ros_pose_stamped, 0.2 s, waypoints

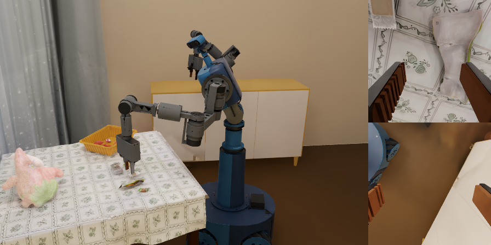R 306 -486 246, 11 1 -99, 60 -80 6, 68. L 462 652 74, -1 -2 -100, -73 68 -1, 41. Base. Head 35 43. Camera 21 2032 818, 13 -93 -34, -99 -14 0
right_pose: {position: {x: 0.3059, y: -0.4864, z: 0.2461}, orientation: {x: 0.946, y: 0.318, z: 0.055, w: 0.012}}
right_gripper: {position: 0.0680}
left_pose: {position: {x: 0.4619, y: 0.6522, z: 0.0739}, orientation: {x: 0.399, y: -0.917, z: 0.010, w: 0.008}}
left_gripper: {position: 0.0410}
base: {forward: 0.0000, left: 0.0000, turn_left: 0.000}
head: {pan: 0.615, tilt: 0.743}

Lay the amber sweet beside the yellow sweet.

right_pose: {position: {x: 0.3057, y: -0.4865, z: 0.2461}, orientation: {x: 0.946, y: 0.318, z: 0.056, w: 0.012}}
left_pose: {position: {x: 0.4701, y: 0.5824, z: 0.0671}, orientation: {x: 0.352, y: -0.935, z: 0.016, w: 0.036}}
left_gripper: {position: 0.0395}
head: {pan: 0.616, tilt: 0.741}
